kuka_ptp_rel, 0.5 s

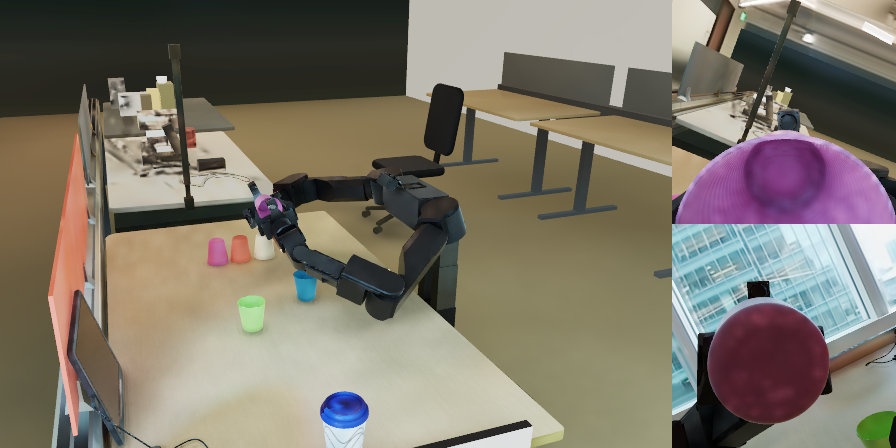R joints -78 43 82 -89 -112 35 -3, 609 -57 255, 24 91 33, 91 -9 -41, 90. L joints 69 -33 -57 82 111 -34 -21, 618 28 290, 13 -94 30, -93 0 37, 76. Torso joints 180. Base. Camera 1054 1737 878, -34 -88 -34, -93 36 0

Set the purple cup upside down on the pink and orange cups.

R: PTP_REL {A1 0.61, A2 -4.97, A3 -2.03, A4 3.49, A5 0.96, A6 2.13, A7 -3.29}
R: GRIP(90.4)
L: PTP_REL {A1 -0.01, A2 0.00, A3 0.29, A4 0.00, A5 0.27, A6 0.00, A7 0.04}
L: GRIP(70.3)
